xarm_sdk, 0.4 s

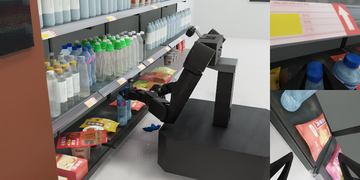R 420 -319 139, 88 8 -47, 45 -47 76, 87. L 550 -76 238, 93 -34 -11, -34 -94 0, 28. Camera -232 1668 950, 34 -87 -34, -93 -37 0
right.set_servo_cartesian([420.4, -318.7, 139.2, 121.6, -26.8, 79.8])
right.set_gripper_position(739)
left.set_servo_cartesian([549.7, -76.1, 237.7, -179.7, -83.5, -20.3])
left.set_gripper_position(240)

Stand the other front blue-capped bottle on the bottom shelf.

right.set_servo_cartesian([420.3, -318.7, 139.1, 121.6, -26.8, 79.7])
right.set_gripper_position(751)
left.set_servo_cartesian([548.5, -77.2, 236.6, -179.0, -83.4, -21.4])
left.set_gripper_position(473)
